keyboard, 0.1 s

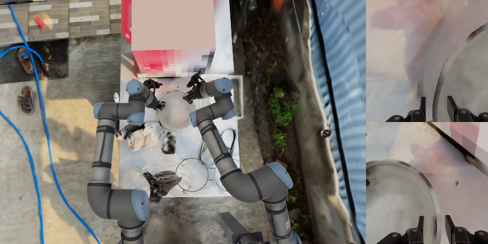R 23 1403 383, -55 83 6, 52 28 81, 32. L -131 1401 313, 26 96 -9, 95 -27 -14, 32. Camera 1468, 0 99 17, 100 0 0

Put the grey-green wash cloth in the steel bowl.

R> d4 r6 s1 x1 L> a1 r7 x1
